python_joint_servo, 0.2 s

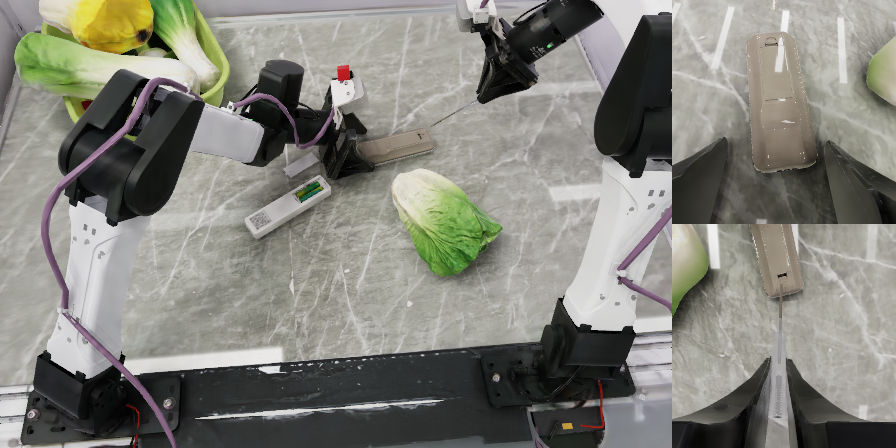R joints -6 123 110 -82 -42 -96, 414 -262 131, 2 67 -74, 100 -1 2, 14. L joints -33 134 79 27 50 21, 404 -84 26, 8 -95 -31, -100 -9 1, 80. Camera -130 9 715, 48 -4 -87, -8 -100 0
right.servo_j([-0.112, 2.140, 1.926, -1.424, -0.735, -1.680])
right.gripper.move(0.014)
left.servo_j([-0.577, 2.341, 1.377, 0.473, 0.866, 0.361])
left.gripper.move(0.080)

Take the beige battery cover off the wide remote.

right.servo_j([-0.115, 2.127, 1.874, -1.380, -0.735, -1.675])
right.gripper.move(0.000)
left.servo_j([-0.566, 2.364, 1.420, 0.430, 0.902, 0.387])
